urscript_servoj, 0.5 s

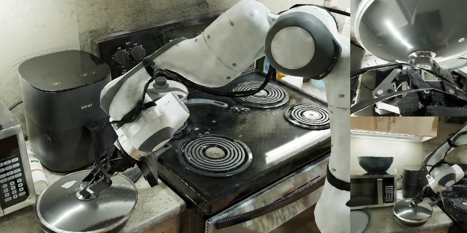R joints -10 19 28 -124 95 166 -119, 623 201 64, 49 52 -69, -71 70 3, 47. Camera -144 716 791, 58 -65 -50, -75 -67 0
servoj([-0.1742, 0.3332, 0.4943, -2.1585, 1.6531, 2.8917, -2.0834])
rq_move(119)

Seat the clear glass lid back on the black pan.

servoj([-0.1631, 0.3762, 0.4908, -2.1178, 1.7111, 2.9091, -2.1568])
rq_move(235)
